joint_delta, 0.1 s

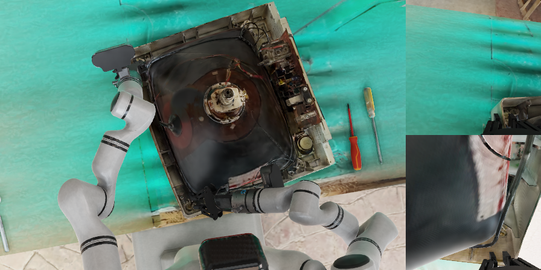R joints 7 107 -123 -127 -127 -76 311, 170 21 137, 5 67 -74, -98 -12 -18, 16. L joints -65 -106 106 44 146 63 -223, 562 140 105, 49 -2 -87, 12 -99 9, 19. Camera 253 97 1449, 7 -9 -99, -15 -99 8

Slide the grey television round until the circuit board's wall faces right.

R528481539460537455541501 L494498500495500500498498
